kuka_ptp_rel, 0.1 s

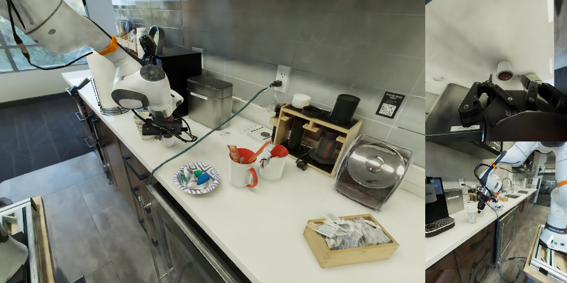R joints 20 15 -9 -127 53 154 -90, 596 155 52, 26 39 -88, -82 57 1, 78. Camera 256 -573 510, 54 66 -53, 78 -62 2

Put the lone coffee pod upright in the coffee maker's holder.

PTP_REL {A1 -0.01, A2 0.44, A3 0.15, A4 0.25, A5 0.37, A6 0.18, A7 -0.27}
GRIP(78.3)
